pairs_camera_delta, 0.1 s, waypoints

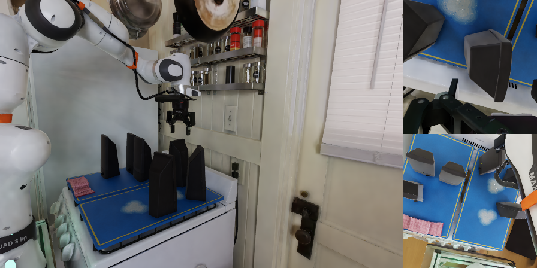R -97 1 945, -3 99 17, -83 -12 55, 87. Camera 444, 3 -98 -17

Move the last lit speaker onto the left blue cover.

position x=-1 y=+39 z=+7 rotation rx=+0.1 ry=-0.4 rz=-0.1 grip=-1
